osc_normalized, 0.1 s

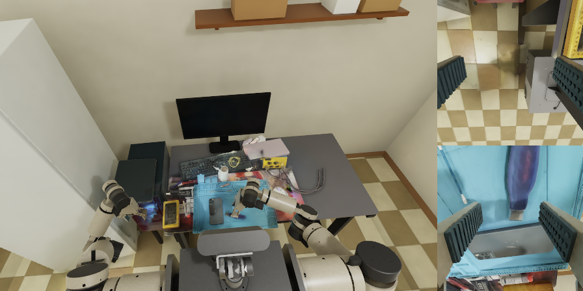R 419 -60 51, 7 26 -96, -97 23 -1, 55. L 384 438 124, -1 -4 -100, -1 -100 4, 76. Camera -122 31 1206, 66 -3 -75, -8 -100 -3

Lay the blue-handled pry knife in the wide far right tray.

[-0.033, -0.042, 0.017, -0.030, 0.014, -0.020, -0.49, 0.000, 0.000, 0.000, 0.000, 0.000, 0.000, -1.00]
